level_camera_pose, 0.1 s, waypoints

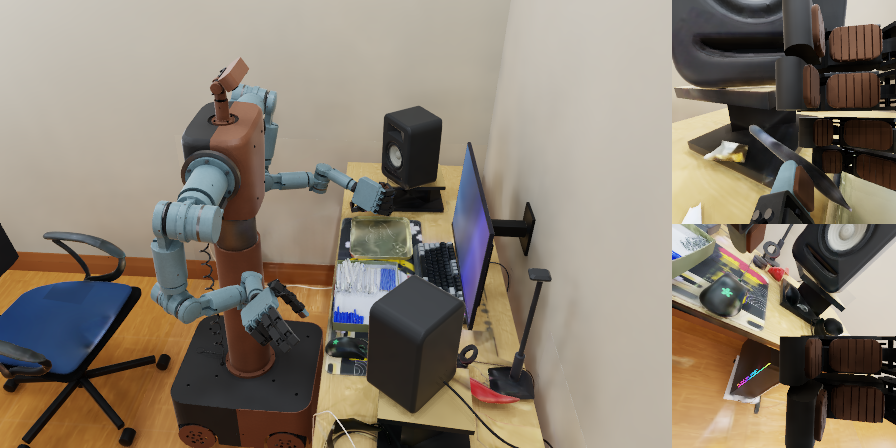R -106 1132 1154, 76 65 -7, 10 0 99, 145, tips -79 -43 124, -126 -204 92, -101 -217 86, -14 -82 62, 5 -92 53. L 195 1218 1915, 55 38 74, 83 -18 -53, 6, tips -68 85 96, -69 108 104, -40 97 88, -12 81 59, 8 92 53. Camera 1272, 0 56 83, 100 0 0
R473783538576565493510500599145t500500500i500500500m500500500r500500500l500500500 L549805729555538574583482447006t500500500i500500500m500500500r500500500l500500500

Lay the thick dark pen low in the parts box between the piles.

R473783539576565493510499599145 L547803727556537574583483447002r500500501
